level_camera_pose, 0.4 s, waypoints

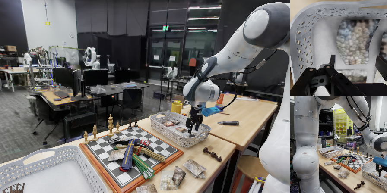R 325 405 797, -1 100 -1, -80 -2 -60, 66. Camera 443, 1 24 97, 100 -6 0
R581601449499600499420498440066

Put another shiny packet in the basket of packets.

R564580443500600500424500435084
